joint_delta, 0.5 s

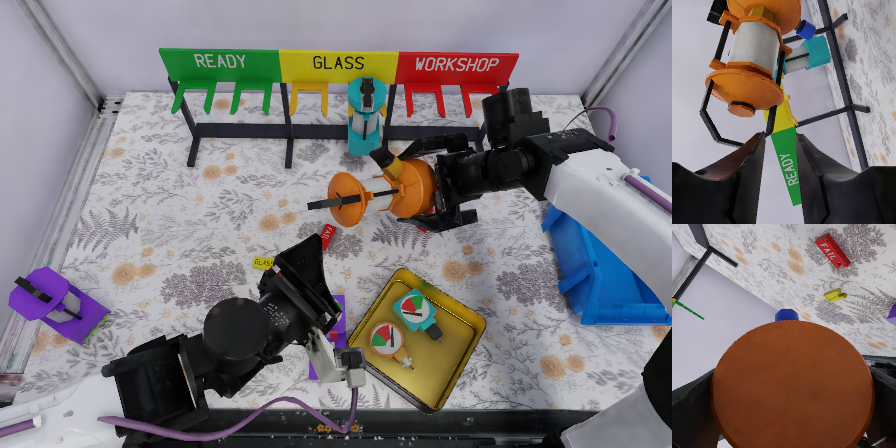R joints 12 101 79 -38 -30 89, 385 -99 175, 32 59 -74, -83 -20 -52, 87. L joints -63 65 33 14 -20 93, 251 34 222, 73 -63 -28, -10 30 -95, 26. Camera 14 7 708, 50 0 -87, 1 -100 1

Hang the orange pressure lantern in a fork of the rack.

R495519524493475517460 L507539519571455367501
